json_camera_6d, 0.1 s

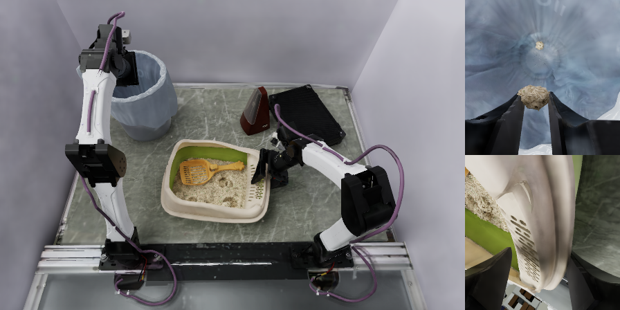R 100 96 949, -55 40 73, 83 35 43, 60. L -341 -241 913, -13 -20 97, 99 -9 12, 29. Camera 946, 2 -52 -86
{"right": {"position": [0.100, 0.096, 0.949], "rotation": [0.082, -0.846, 0.527, 0.833, 0.349, 0.430], "gripper": 0.060}, "left": {"position": [-0.341, -0.241, 0.913], "rotation": [-0.065, -0.976, -0.208, 0.989, -0.091, 0.117], "gripper": 0.029}}

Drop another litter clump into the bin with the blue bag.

{"right": {"position": [0.100, 0.096, 0.949], "rotation": [0.082, -0.845, 0.528, 0.833, 0.349, 0.430], "gripper": 0.021}, "left": {"position": [-0.352, -0.262, 0.954], "rotation": [-0.047, -0.966, -0.255, 0.994, -0.071, 0.083], "gripper": 0.000}}
